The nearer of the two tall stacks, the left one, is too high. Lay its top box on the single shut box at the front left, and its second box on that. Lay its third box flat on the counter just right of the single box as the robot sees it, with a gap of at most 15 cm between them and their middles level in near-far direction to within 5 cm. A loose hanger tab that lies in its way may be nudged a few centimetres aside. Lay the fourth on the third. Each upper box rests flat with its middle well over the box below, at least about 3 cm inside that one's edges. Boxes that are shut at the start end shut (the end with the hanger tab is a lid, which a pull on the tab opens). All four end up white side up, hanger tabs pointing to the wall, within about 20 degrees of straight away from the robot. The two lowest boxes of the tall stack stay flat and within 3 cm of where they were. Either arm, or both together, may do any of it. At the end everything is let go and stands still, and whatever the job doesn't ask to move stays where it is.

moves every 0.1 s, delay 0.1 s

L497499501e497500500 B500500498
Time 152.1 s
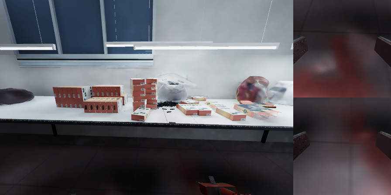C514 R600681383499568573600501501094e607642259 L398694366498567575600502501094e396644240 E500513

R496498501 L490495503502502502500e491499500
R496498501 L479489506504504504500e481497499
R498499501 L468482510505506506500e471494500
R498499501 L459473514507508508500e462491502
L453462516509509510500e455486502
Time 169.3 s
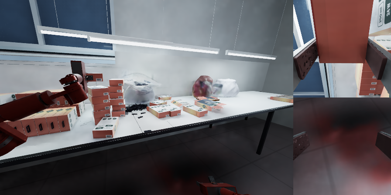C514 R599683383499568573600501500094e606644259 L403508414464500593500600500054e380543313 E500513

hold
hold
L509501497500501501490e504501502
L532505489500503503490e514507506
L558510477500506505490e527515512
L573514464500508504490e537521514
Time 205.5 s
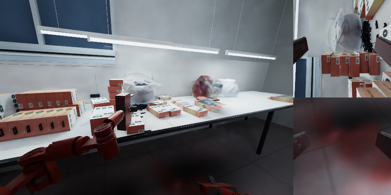C514 R599683383499568573600501500094e606644259 L479543396517501599500600499093e404573320 E500513

L472454515499506500500
L470455516499506500500
L467458517499507500500
L466460517499508500500
L463462519499508499500
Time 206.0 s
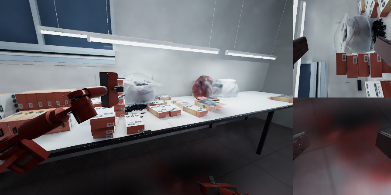C514 R599683383499568573600501500094e606644259 L464520405529503596498600498093e389559319 E500513

L463463519499509499500
L461465520499510500500
L460467520498511500500
L477480511499506499500
L495493502
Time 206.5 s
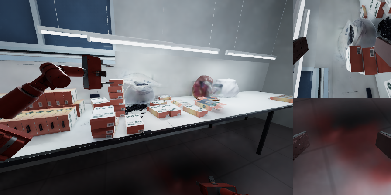C514 R599683383499568573600501500094e606644259 L444502415544505589497600496093e378548314 E500513

hold
hold
hold
L492510503e492507499
L472533509501500499500e473525493
L450561512e453545483
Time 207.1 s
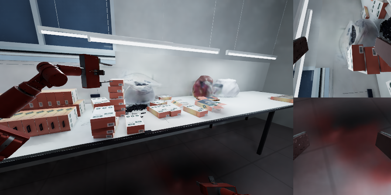C514 R600683383499568573600501500094e606644258 L442504416546504589498600497093e374551312 E500513

L438585507e442555471
L441593496e443553461
L452584489498500501500e453542459
L470556489e471524470
L488524494e489509487
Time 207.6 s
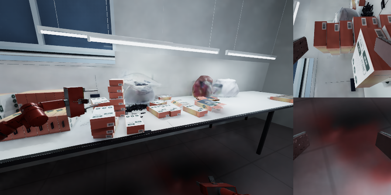C514 R599683383499568573600501500094e606644259 L415545416545505589497600496093e350573298 E500513

L498504498
hold
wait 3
L499502506497503501500
L499503512495506502500
L498501513494506502500
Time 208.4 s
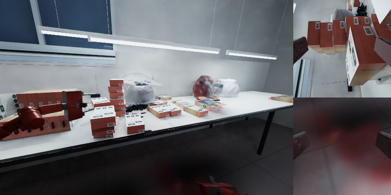C514 R599683383499568573600501500094e606644258 L414548416548508587495600493093e347572296 E500513

L498501513494506502500
L501500508496505501500
L501501508
L500503511
L495502509
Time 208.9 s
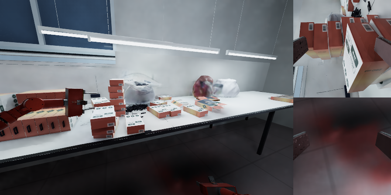C514 R599683383499568573600501500094e606644258 L413549422554515583491599487093e352566301 E500513

L490501507
L487500506
L487501506
L488500505
L487500505
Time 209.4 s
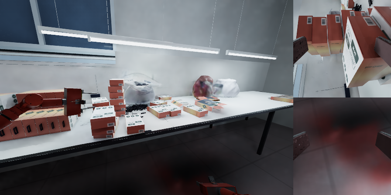C514 R599683383499568573600501500094e606644258 L407549426554515583492599487093e354566303 E500513

L487500506
L491500505
L492500505
L490500507
L489500508
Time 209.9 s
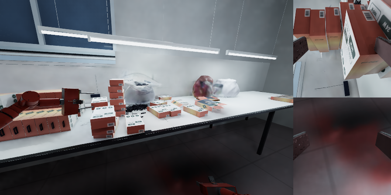C514 R599683383499568573600501500094e606644258 L401550429554516583492599487093e357566304 E500513

L490499508
L490500508
L489500509
L489499509
L495499505
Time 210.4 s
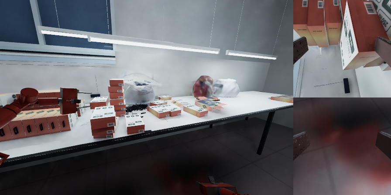C514 R599683383499568573600501500094e606644258 L395550434554516583491599487093e360563307 E500513

L495488485
L491477467
L486478467
L488482473
L491483474
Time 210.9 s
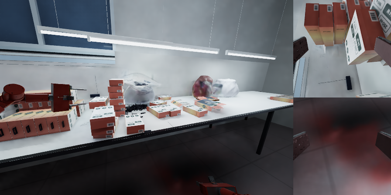C514 R599683383499568573600501500094e606644259 L391542423554515583492599487093e353562301 E500513

L491482474
L494490485
L498497496
hold
hold
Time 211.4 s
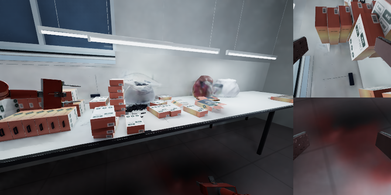C514 R599683383499568573600501500094e606644258 L388536415554515583492599487093e347562296 E500513

L500502501e500501500
L499506503499498501500e500503500
L498512505498497501500e501504501
L497518507497496502500e502506502
L495522509495495502500e503507503
L495525511495494503500e504508504
L494527512495492503500e504511504
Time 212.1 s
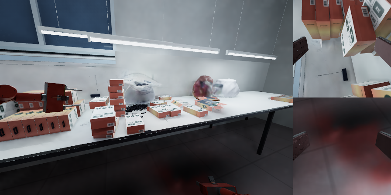C514 R599683383499568573600501500094e606644258 L387545419547522585490598480093e348564297 E500513

L493529512495491503500e504513504
L492528512496491504500e504514504
L492527511497491504500e505515503
L492525511499490503500e505516503
L493522511500490502500e505517503
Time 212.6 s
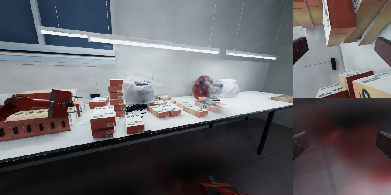C514 R599683383499568573600501500094e606644258 L383559425531530590489595472093e350571299 E500513

L495519509501490502500e506517503
L497515508502490502500e506518503
L498512507503491502500e507518502
L500508505505492501500e507518501
L503505503506493500500e506519500
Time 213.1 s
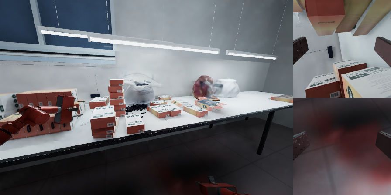C514 R599683383499568573600501500094e606644258 L381566429513527595492596474093e353580300 E500513

L506503501506494500500e507518500
L508500500507495500500e507517500
L509497499508496499500e506517499
L510496497508497499500e506516499
L511495496507498499500e505514498
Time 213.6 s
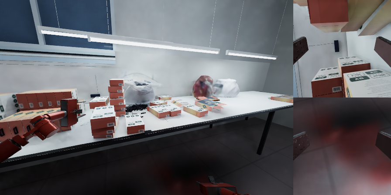C514 R599683383499568573600501500094e606644258 L384566430504514599496599486093e356589300 E500513

L511495495507498499500e505513498
L510495495506499498500e504512498
L510496495505499499500e504510498
L508496496504499499500e503508499
L506497497503500499500e502506499
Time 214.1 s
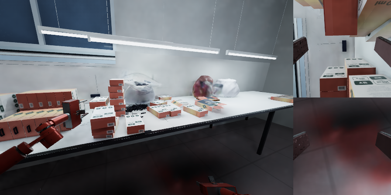C514 R599683383499568573600501500094e606644259 L390563427502503600499600497093e359595299 E500513

L503498498e500504498
Le500501499
hold
hold
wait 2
L500500506501500500484
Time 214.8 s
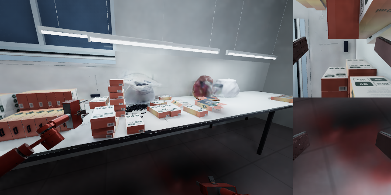C514 R599683383499568573600501500094e606644259 L391562426502501600500600499093e359596299 E500513

L500501512501500500484
L500501514500499500493
L500500514
L501500509
L501500509
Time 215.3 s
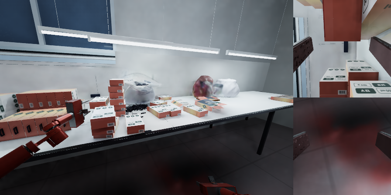C514 R599683383499568573600501500094e606644259 L391563432501500600500600500079e363595302 E500513

L500500512
L500500514
L500500514500499500500
L501500509
L501500506500500500495
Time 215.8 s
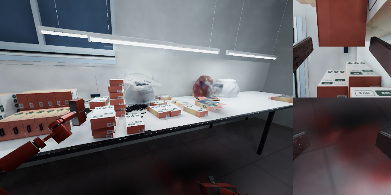C514 R599683383499568573600501500094e606644258 L391563438500500600500600500078e366593305 E500513

L500500506500500500495
L500499503500500500468
L501500501500500500469
L501500500500500500484
L500500500500500500490
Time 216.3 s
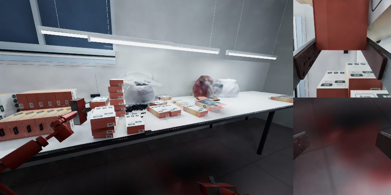C514 R599683383499568573600501500094e606644258 L391563440500500600500600500054e367592306 E500513

L500500500500500500490
L500500500500500500490
L501478492
L501456484
L502450473501498500490
L503454465
L504460460500497500490
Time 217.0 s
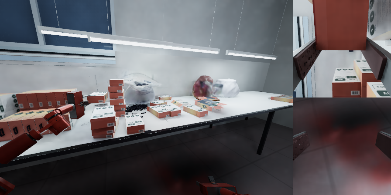C514 R599683383499568573600501500094e606644259 L392548432498501600499600499054e364585307 E500513

L502462457500496499490
L503464456500496499490
L504465455501495500490
L503480473501497500490
L501493493
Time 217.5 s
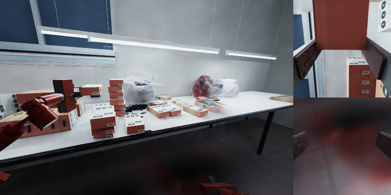C514 R599683383499568573600501500094e606644259 L394529410491500600499600500054e361577306 E500513

hold
hold
hold
hold
L512501499e505498504
L542503497498503499490e519493513
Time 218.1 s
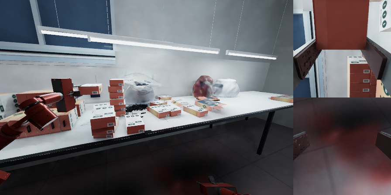C514 R599683383499568573600501500094e606644259 L394529409490501600500600499054e363576308 E500513

L579504491497506499490e537486522
L606503480498508499490e552480527
L616502468499508500490e561476525
L613501457501507501490e565474520
L597501453503506502490e561475513
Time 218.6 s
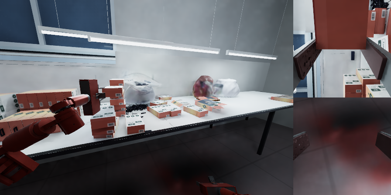C514 R599683383499568573600501500094e606644258 L440531399501504600502600496054e383568317 E500513

L573500457503504501490e550480506
L543500472502502501490e532488502
L516499489e512496500
L502500498
hold
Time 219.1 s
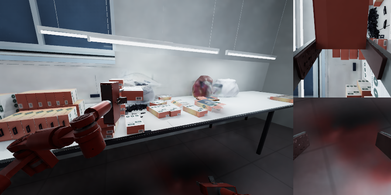C514 R599683383499568573600501500094e606644259 L467531384507500600499600500054e403561320 E500513

hold
hold
L500513505499498500490e502507500
L502545514498493499490e509522501
L504578520498489500490e517538499
L508592514500489501490e520546497
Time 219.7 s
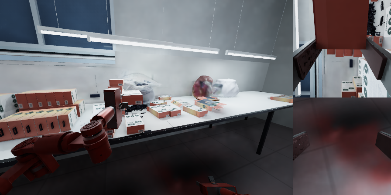C514 R599683383499568573600501500094e606644259 L467543388500501600501600499054e405566320 E500513

L509583504501491501490e520543494
L507554499501495501490e514530495
L504521499e505512497
L501504500
hold
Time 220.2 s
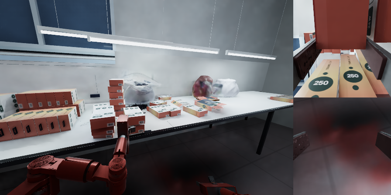C514 R599683383499568573600501500094e606644259 L470572390489501599500600499054e412581318 E500513

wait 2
L503503499
L507506498500499500490
L505509499
L502511500
L501508500
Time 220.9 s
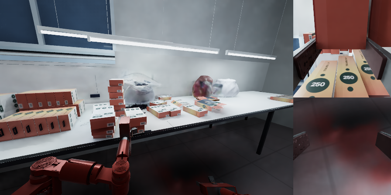C514 R599683383499568573600501500094e606644259 L473574389489501599501600499054e414582318 E500513

L500505500
L500502500500500500514
L500501500500500501514
L500500500500500501507
hold
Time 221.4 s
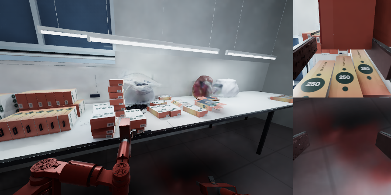C514 R599683383499568573600501500094e606644259 L473576389488500599500600500067e414584318 E500513

hold
hold
L501500494500500500526
L501500488500500500526
L502501486500500500512
L502501486
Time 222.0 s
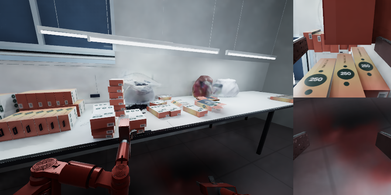C514 R599683383499568573600501500094e606644259 L472575387488500599500600500093e415584318 E500513

L502500486
L502500486
L501501491
L502483481
L503464468
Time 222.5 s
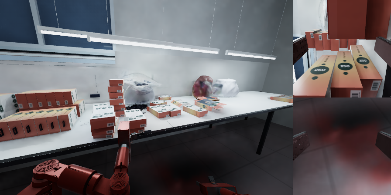C514 R599683383499568573600501500094e606644259 L473574379488500599500600500093e417584317 E500513

L504475479
L502494495e502492501
Le498495501
hold
hold
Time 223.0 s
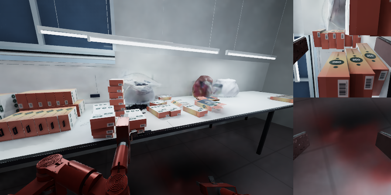C514 R599683383499568573600501500094e606644259 L474567373488500599500600500093e421579318 E500513

hold
hold
hold
hold
hold
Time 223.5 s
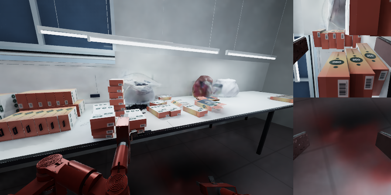C514 R599683383499568573600501500094e606644259 L474567373488500599500600500093e421579318 E500513

hold
hold
hold
hold
hold
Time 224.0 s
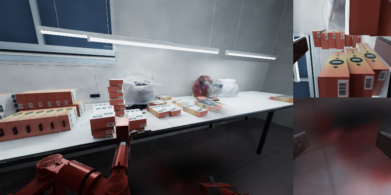C514 R599683383499568573600501500094e606644259 L474567373488500599500600500093e421579318 E500513

hold
hold
hold
hold
hold
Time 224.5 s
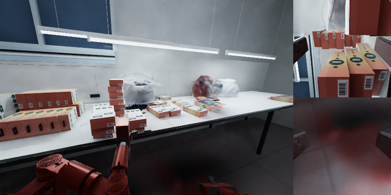C514 R599683383499568573600501500094e606644259 L474567373488500599500600500093e421579318 E500513

done
